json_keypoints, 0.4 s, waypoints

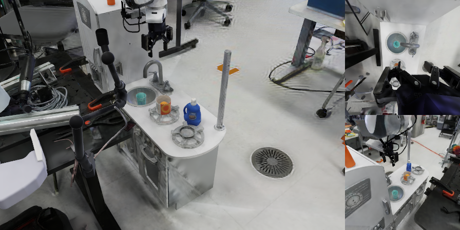R 667 141 226, 2 2 -100, 99 14 2, 79. Camera 85 -890 865, 41 65 -64, 84 -54 0
{"arm": {"points": [664.9, 139.0, 345.7, 618.0, 134.0, 224.7, 716.1, 147.9, 226.7]}}

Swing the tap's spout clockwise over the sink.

{"arm": {"points": [660.4, 138.8, 349.7, 607.7, 129.3, 229.7, 713.1, 147.3, 229.6]}}
